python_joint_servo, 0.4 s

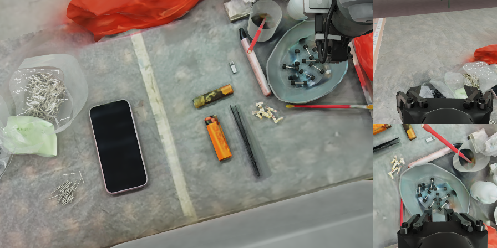R joints 56 53 -147 104 73 -16 -14, 364 -339 59, -1 0 -100, 96 -28 -1, 25. L joints 117 -70 -71 -136 -24 34 31, 291 331 220, 77 -21 -60, -25 -97 2, 89. Camera 110 -20 1092, 19 -5 -98, -26 -97 0
right.servo_j([0.977, 0.932, -2.561, 1.818, 1.275, -0.288, -0.245])
right.gripper.move(0.025)
left.servo_j([2.039, -1.219, -1.245, -2.372, -0.418, 0.599, 0.541])
left.gripper.move(0.089)

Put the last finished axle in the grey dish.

right.servo_j([1.301, 0.838, -2.704, 2.006, 1.184, -0.355, -0.333])
right.gripper.move(0.089)
